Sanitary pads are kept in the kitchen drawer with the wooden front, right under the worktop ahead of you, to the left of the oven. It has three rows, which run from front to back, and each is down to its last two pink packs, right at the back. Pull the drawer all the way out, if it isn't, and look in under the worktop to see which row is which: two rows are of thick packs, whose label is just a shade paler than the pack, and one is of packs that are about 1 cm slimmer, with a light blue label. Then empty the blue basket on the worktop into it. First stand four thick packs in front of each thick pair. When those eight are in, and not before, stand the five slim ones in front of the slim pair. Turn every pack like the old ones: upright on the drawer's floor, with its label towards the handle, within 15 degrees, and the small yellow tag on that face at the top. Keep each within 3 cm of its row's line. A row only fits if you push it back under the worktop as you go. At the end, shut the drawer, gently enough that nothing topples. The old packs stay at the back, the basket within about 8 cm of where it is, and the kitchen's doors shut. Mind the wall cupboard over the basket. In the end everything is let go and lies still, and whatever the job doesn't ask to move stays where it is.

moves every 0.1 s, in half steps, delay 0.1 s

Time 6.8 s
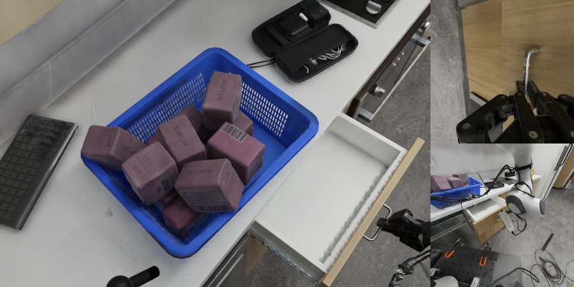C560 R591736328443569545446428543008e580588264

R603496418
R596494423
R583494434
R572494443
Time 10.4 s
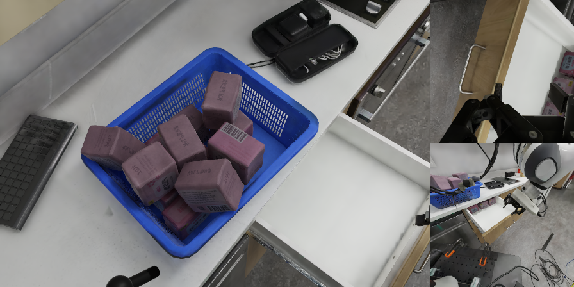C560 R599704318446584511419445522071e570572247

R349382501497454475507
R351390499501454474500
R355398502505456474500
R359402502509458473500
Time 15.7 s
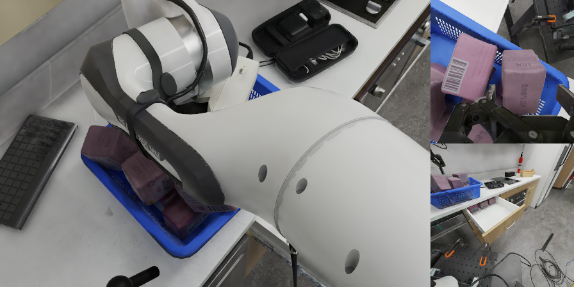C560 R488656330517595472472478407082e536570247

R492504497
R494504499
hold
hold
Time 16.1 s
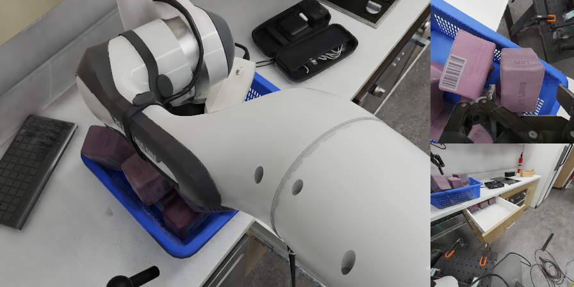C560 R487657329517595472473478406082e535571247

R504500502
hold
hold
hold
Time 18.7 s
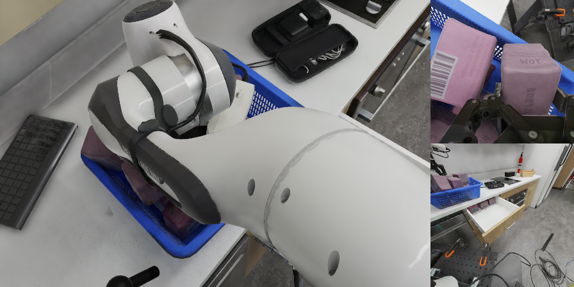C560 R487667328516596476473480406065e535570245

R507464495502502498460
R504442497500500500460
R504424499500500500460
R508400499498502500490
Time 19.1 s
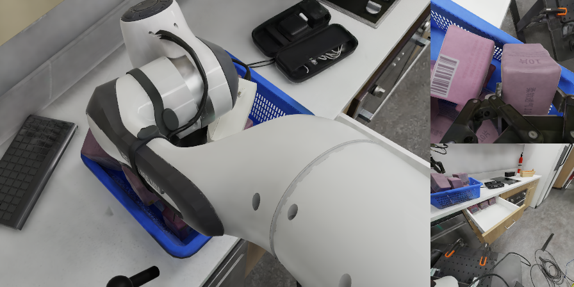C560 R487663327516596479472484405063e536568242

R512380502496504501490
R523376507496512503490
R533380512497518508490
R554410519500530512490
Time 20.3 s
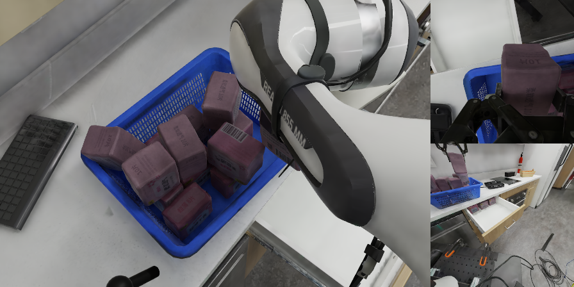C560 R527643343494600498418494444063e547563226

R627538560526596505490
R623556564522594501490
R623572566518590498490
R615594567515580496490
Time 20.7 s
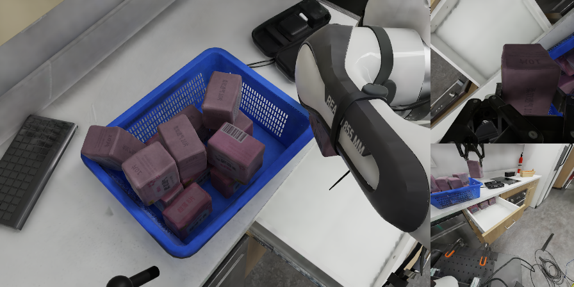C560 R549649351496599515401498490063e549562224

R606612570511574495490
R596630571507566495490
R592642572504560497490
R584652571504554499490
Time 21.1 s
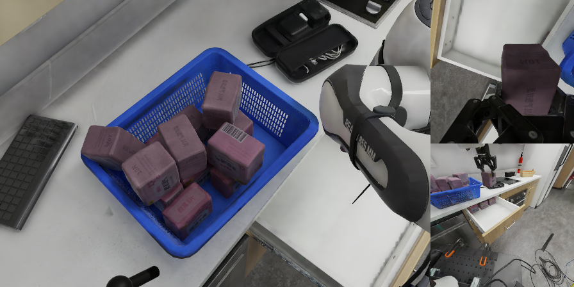C560 R566664358506597522404499529063e551564232

R582658569502550498490
R575656564502544498490
R567652563500540498490
R553632559500530498490
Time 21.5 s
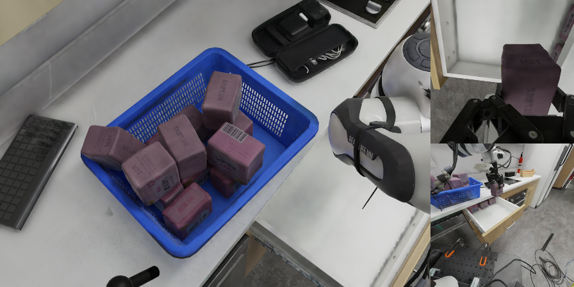C560 R577686364512597522415499552063e555569246

R541618556498522498490
R526592550498514498490
R515572542498508498490
R508546535
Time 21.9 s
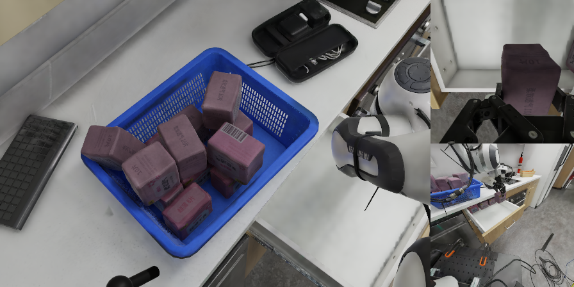C560 R583702367515597521421498562063e557575257

R506526531
R507516527
R507512527
R505512525
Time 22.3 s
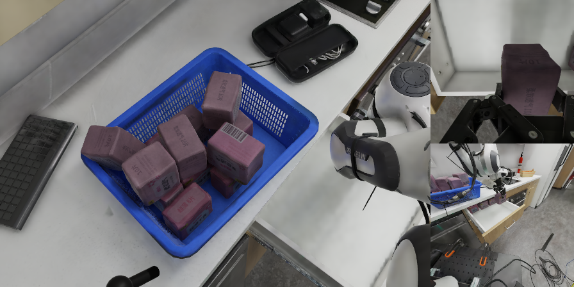C560 R583705368515597521422498563063e557577260

R505514523
R504514519
R504512515
R503506506
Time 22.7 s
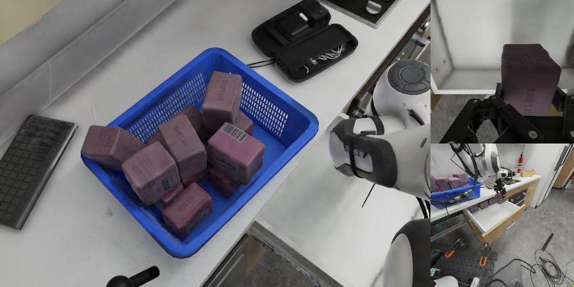C560 R583706371516596522422499562063e557579262

hold
R501496496
R501494494
R499494494
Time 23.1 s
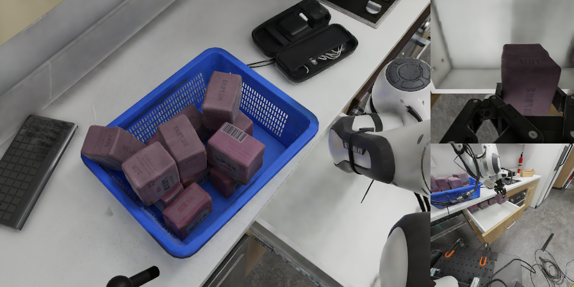C560 R584707372516597521422500563063e557580264

R499496494
R499496494
R499496494
R497510494
R497522494
R497546494
R497568496
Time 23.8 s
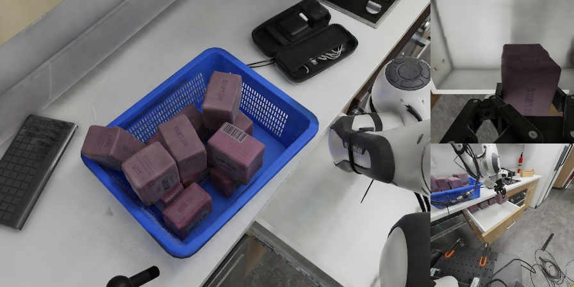C560 R584708372516597520422500563063e557580264

R498590500
R499600506
R499602510506498503490
R500598512508498501490
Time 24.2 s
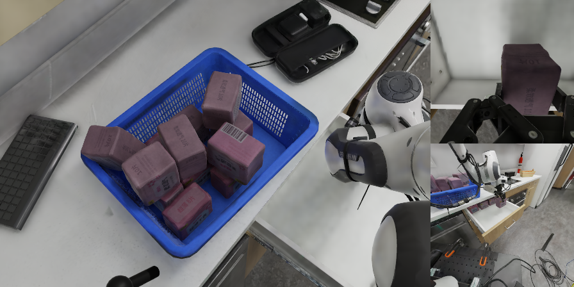C560 R583718369516597517422502563063e558584268

R502582516508498501490
R504568519508500501490
R503544521508500501490
R501526522508500501490
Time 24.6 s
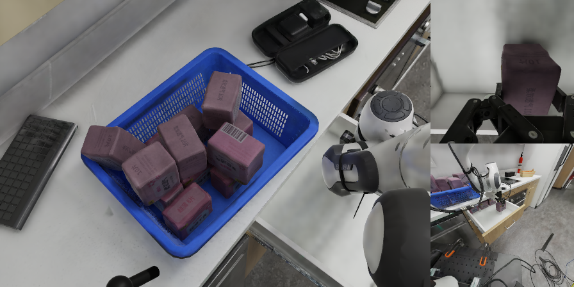C560 R583730368516597518422501563063e558590273

R501514520508498499490
R502508518506498499490
R500508516506498501490
R500510514506500501490
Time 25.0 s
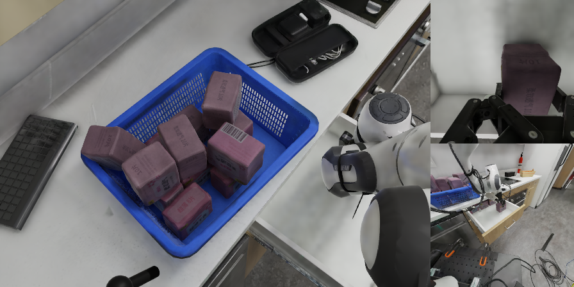C560 R583731369516597518422501563063e558591275

R500510512
R501510508
R501506504
hold
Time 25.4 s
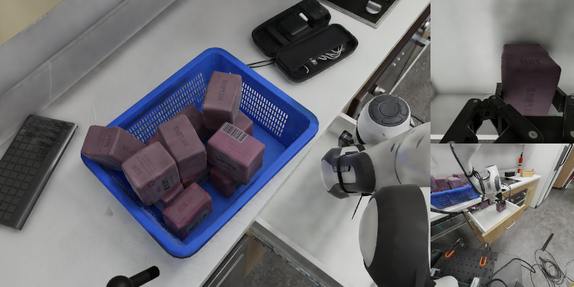C560 R583732371516597520422500563063e558592276

hold
hold
hold
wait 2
R500498498500500500514
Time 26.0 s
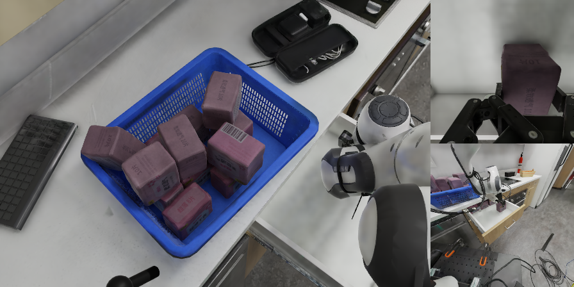C560 R583732371516597521422499563063e558593276

R500498498500500500514
R500496498500500500514
R500496498500500500508
R497476496
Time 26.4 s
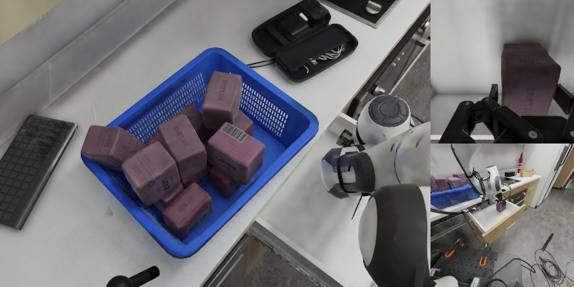C560 R584732371516597521422499563076e558593276

R495456493
R489414489
R485378478
R470344464496506498505
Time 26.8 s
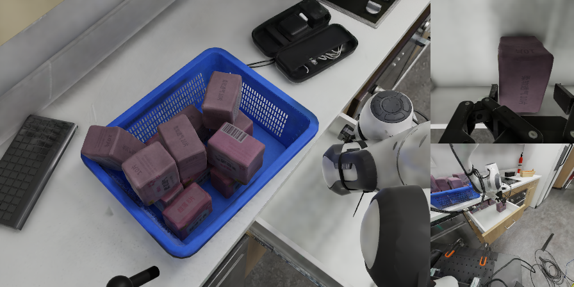C560 R584729373516596523422498563077e558591275

R454322452497512496505
R432316445499520492505
R421318440502526488500
R407332438502534484500
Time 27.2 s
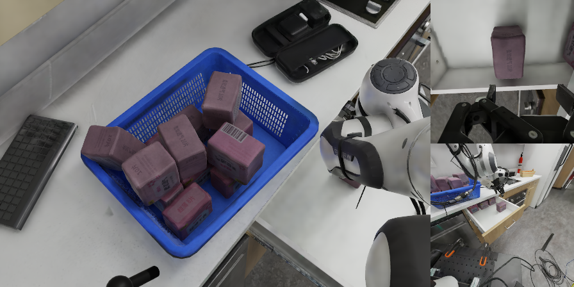C560 R578702374520595525426498567082e553578261

R403342437502538482500
R397352439503538480500
R395356440503536478500
R392360442503528480500
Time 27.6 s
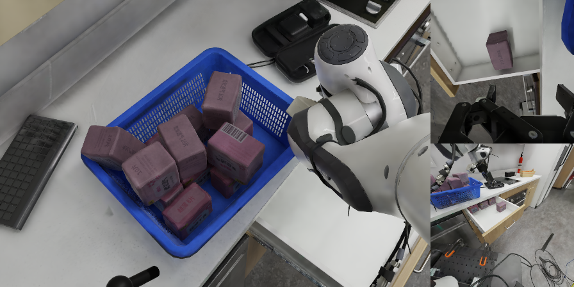C560 R562678368532592523439501579082e547569246

R390362446502522482500
R386366443502512486500
R384370441502502488500
R381374435499490492500
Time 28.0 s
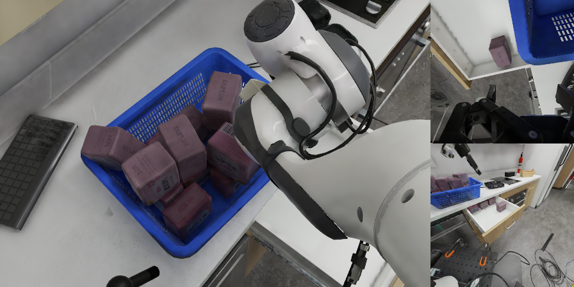C560 R543658362540589522447503585082e545565236

R380378430499480494500
R379382424496470498500
R375386418494462501500
R372392411492452503500
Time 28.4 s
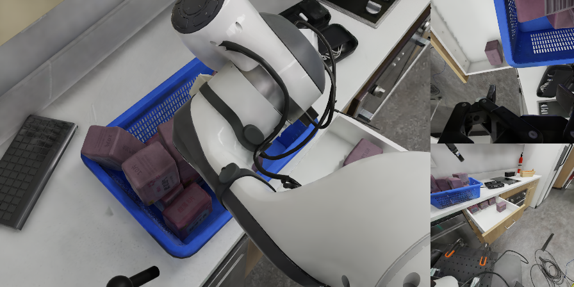C560 R523640354539587528439502579082e544563226

R371398407489448505500
R367406405489444505500
R363414402487442504500
R357430403489444505500
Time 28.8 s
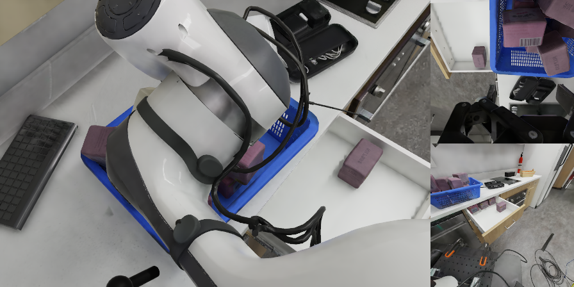C560 R505626345530589536423500564082e546562217

R353442405490446503500
R355474415494460499500
R360500424499472496500
R374546444507498491500
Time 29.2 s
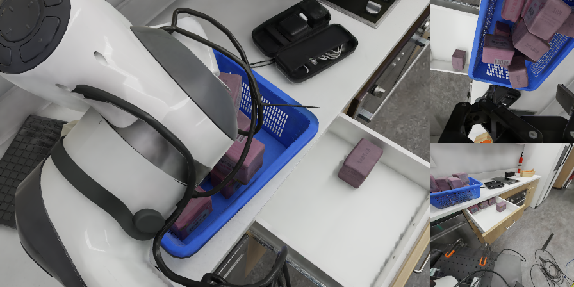C560 R482616332516590541409497542082e547561212

R382580463516520488500
R401614487522540483500
R415638501525554479500
R434638514523560477500
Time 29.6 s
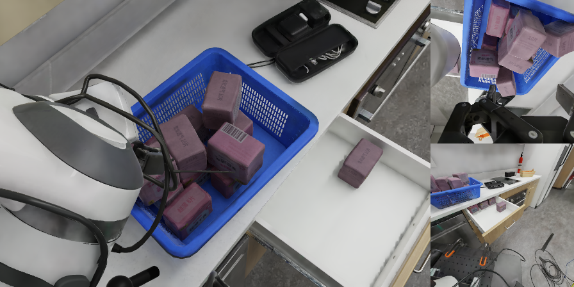C560 R462626324524584548412497548082e540562217

R445630523521560476500
R454608526517552480500
R462592527514546482500
R473566523510534487500
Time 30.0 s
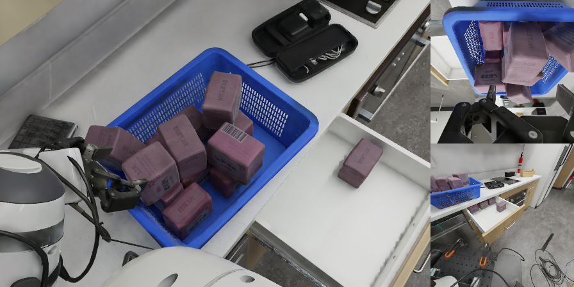C560 R456645324543576549426499568082e527567231

R482548518505524489500
R489524511501514492500
R496506503501508494500
R498494500501506496500
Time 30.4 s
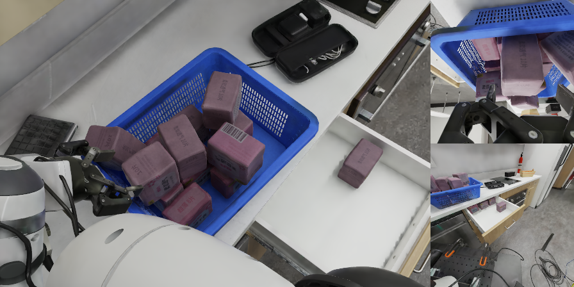C560 R453655328553572545437499577082e517574241

R501490496
R501492496
R503496494499502494500
R501498496
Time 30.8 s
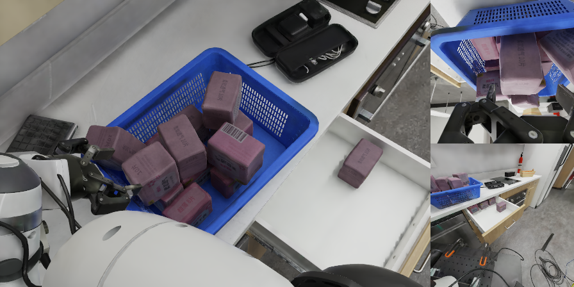C560 R453655328554571545438498578082e517574241

hold
hold
hold
hold
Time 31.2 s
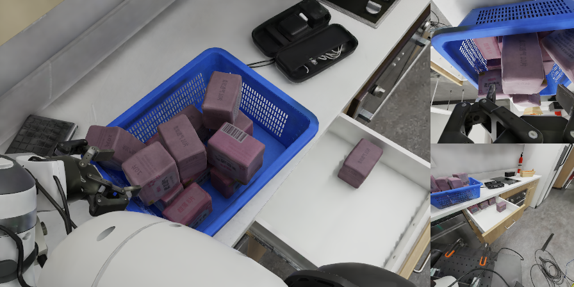C560 R453655328556570544438500579082e516575242

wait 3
R506508503
R511516505
R515528510
R519540512
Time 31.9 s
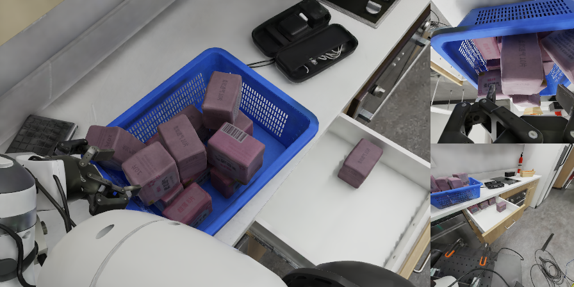C560 R453655328556570544439500579082e516575242

R522550515
R522556517
R518556516
R516552516501498506500
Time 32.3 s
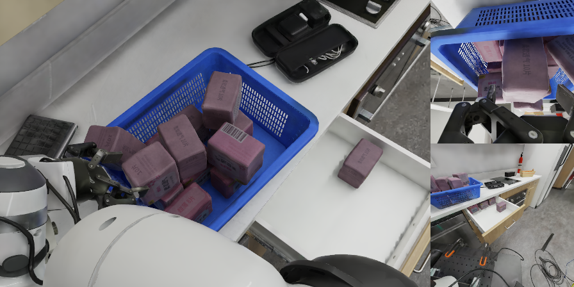C560 R455660329558569543439503579082e515576244

R513542512503498508500
R509530509503498508500
R507520505503498506500
R506514503503498506500
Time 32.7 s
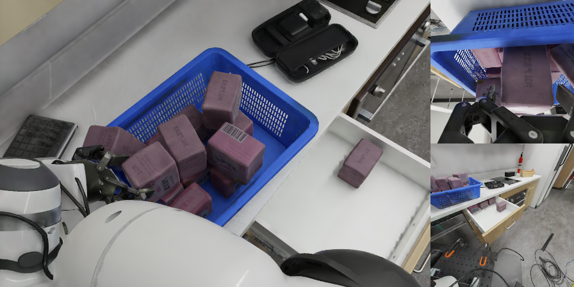C560 R457665331558570543438503579082e515577245

R504512502503498506460
R504510502503498506460
R504510502503498506460
R506508501503500506460
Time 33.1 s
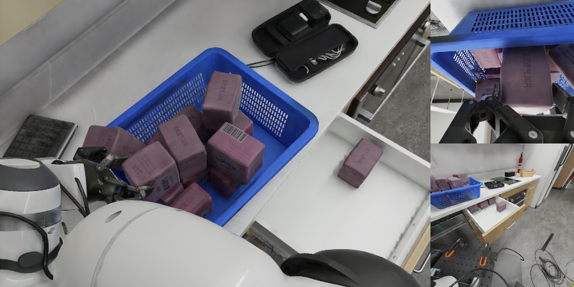C560 R456665331557570543438503579068e515577245

R508490499501498506460
R508470497499496508460
R509442489492490513460
R511418479486484518490
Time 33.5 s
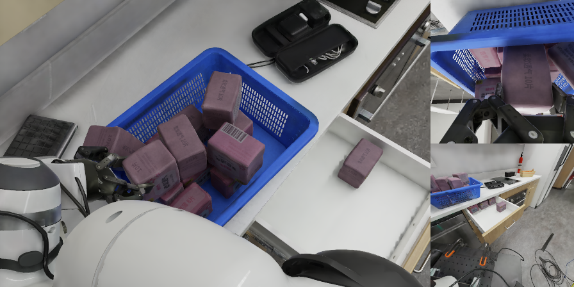C560 R456664331557570543438502578064e516576244

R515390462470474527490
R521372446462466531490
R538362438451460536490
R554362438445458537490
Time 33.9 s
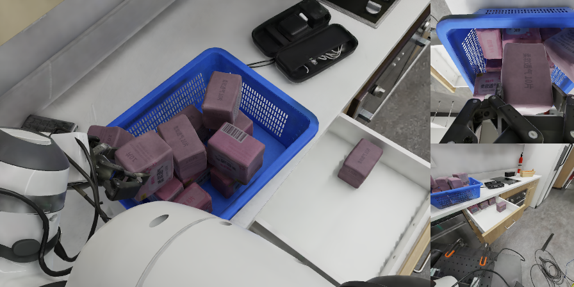C560 R456649328544582537430506571064e524570237

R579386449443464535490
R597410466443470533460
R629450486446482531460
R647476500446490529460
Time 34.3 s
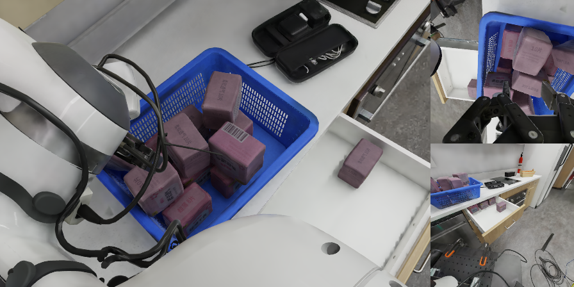C560 R467631322524596517418511556042e535564226

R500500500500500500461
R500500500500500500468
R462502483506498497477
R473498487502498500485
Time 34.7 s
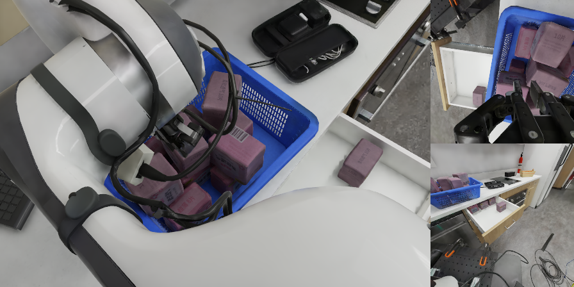C560 R478629324519598506416513553011e539563225

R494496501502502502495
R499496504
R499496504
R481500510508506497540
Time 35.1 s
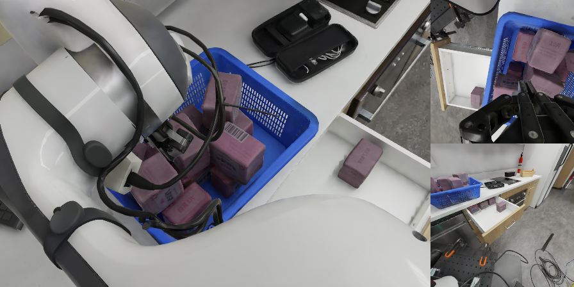C560 R476629323520598507416513552000e538563225

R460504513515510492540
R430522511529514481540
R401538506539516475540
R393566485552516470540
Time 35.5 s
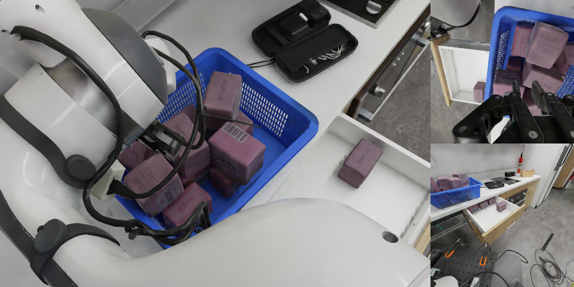C560 R474629324524596512418514556020e537564226

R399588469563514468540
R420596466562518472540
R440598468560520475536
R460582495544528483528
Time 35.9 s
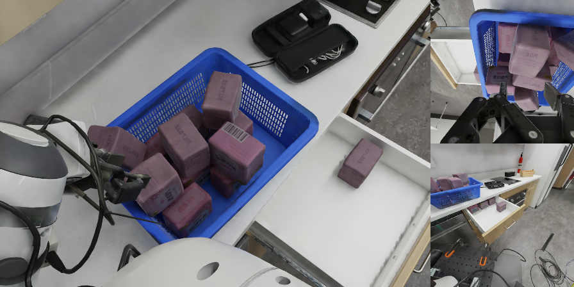C560 R458641319544581538427508567057e528567231

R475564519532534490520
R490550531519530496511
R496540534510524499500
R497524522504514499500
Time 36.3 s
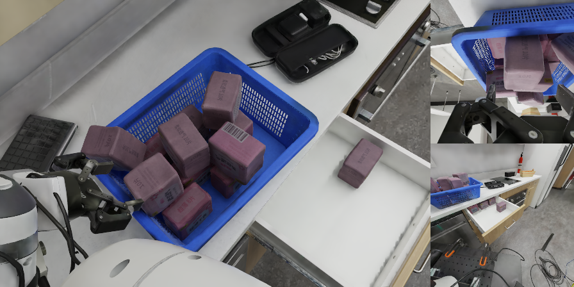C560 R455652320554571545436500577082e521571237

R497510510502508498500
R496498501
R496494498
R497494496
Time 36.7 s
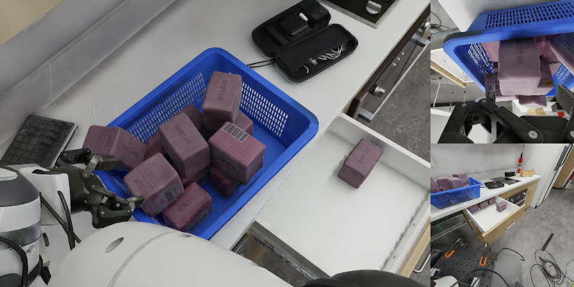C560 R455655323555571543439499580082e519573240

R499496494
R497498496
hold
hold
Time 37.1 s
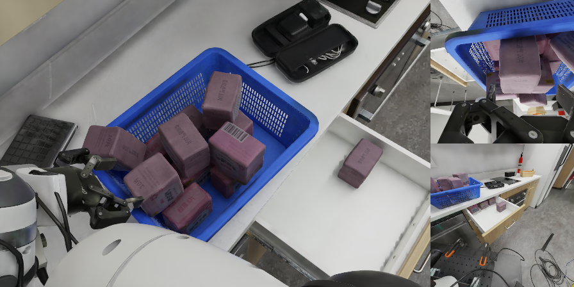C560 R454654322556570543440499580082e518573240

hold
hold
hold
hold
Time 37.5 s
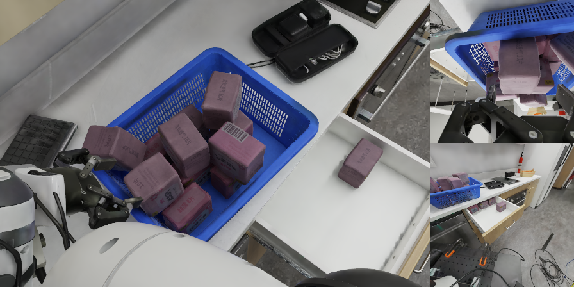C560 R454654322557570543440499580082e518573240

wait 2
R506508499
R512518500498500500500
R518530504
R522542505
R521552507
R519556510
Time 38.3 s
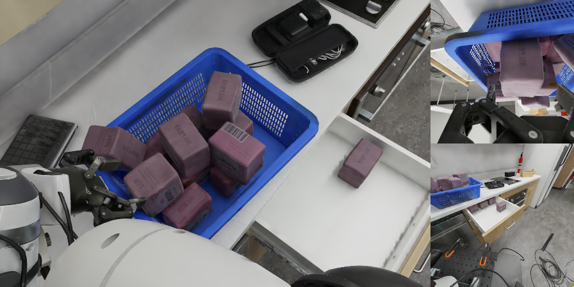C560 R456657323558570542441501581082e517574241

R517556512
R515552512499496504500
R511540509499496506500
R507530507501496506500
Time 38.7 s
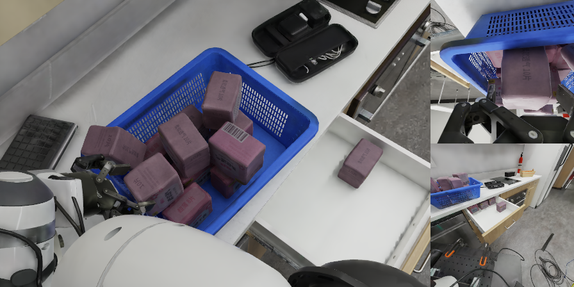C560 R458663324559569541442501581082e517575242

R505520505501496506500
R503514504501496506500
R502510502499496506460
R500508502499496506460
